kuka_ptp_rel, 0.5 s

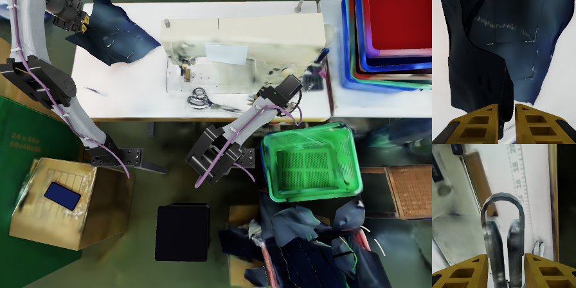R joints -44 65 42 -49 -17 60, 195 -354 97, 41 1 -91, -89 21 -40, 23. L joints 8 117 125 -79 0 -59, 445 290 228, 33 4 -94, 87 -40 29, 9. Camera -122 -199 873, 20 2 -98, 1 -100 -2

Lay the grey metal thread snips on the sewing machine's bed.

R: PTP_REL {A1 15.07, A2 -2.05, A3 -4.80, A4 8.03, A5 3.90, A6 9.41}
R: GRIP(0.6)
L: PTP_REL {A1 -2.40, A2 6.50, A3 5.74, A4 2.43, A5 -0.39, A6 -2.19}
L: GRIP(0.0)
